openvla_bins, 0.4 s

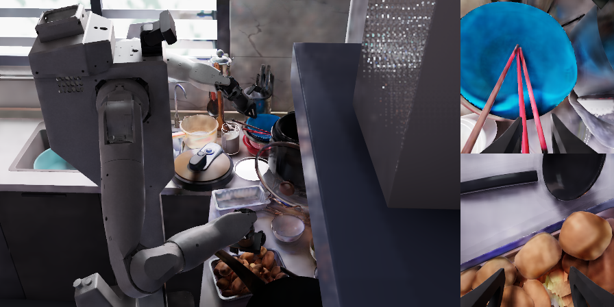R 57 349 1766, 5 63 78, 99 9 -14, 58. L 101 -169 2231, 54 56 63, 52 37 -77, 25. Camera 1356, 0 -83 -56

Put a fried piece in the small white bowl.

128 133 134 128 128 128 164 128 128 128 128 128 128 74
